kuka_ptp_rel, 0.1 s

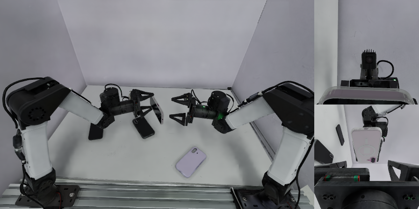R joints 32 104 41 62 -49 90, 302 -63 204, 16 99 -1, 1 1 100, 99. L joints -36 109 48 60 33 -90, 348 40 204, 36 -93 -2, 2 -1 100, 75. Camera -198 11 652, 76 0 -65, 1 -100 2

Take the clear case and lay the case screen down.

R: PTP_REL {A1 1.65, A2 0.44, A3 0.52, A4 -0.14, A5 1.54, A6 0.03}
R: GRIP(98.5)
L: GRIP(49.7)
